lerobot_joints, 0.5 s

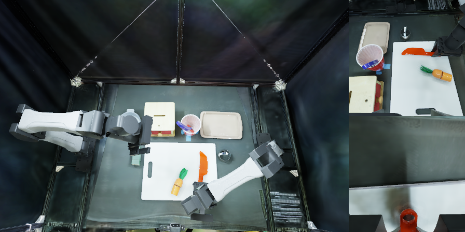R joints 28 126 94 -62 3 -53, -154 -114 20, 8 -2 -100, 9 100 -1, 20. L joints 0 76 80 -48 -1 0, -17 117 252, -3 -71 -70, -100 5 -1, 74. Camera -223 13 1041, 38 0 -93, 0 -100 0
{"right_j1.pos": 27.7, "right_j2.pos": 125.8, "right_j3.pos": 94.1, "right_j4.pos": -61.7, "right_j5.pos": 3.5, "right_j6.pos": -53.4, "right_grip.pos": 27, "left_j1.pos": -0.1, "left_j2.pos": 76.1, "left_j3.pos": 79.9, "left_j4.pos": -48.4, "left_j5.pos": -0.7, "left_j6.pos": -0.2, "left_grip.pos": 100}

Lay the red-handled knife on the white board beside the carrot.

{"right_j1.pos": 27.8, "right_j2.pos": 125.8, "right_j3.pos": 94.1, "right_j4.pos": -61.5, "right_j5.pos": 3.8, "right_j6.pos": -53.2, "right_grip.pos": 64, "left_j1.pos": -0.1, "left_j2.pos": 76.1, "left_j3.pos": 79.9, "left_j4.pos": -48.4, "left_j5.pos": -0.7, "left_j6.pos": -0.2, "left_grip.pos": 100}
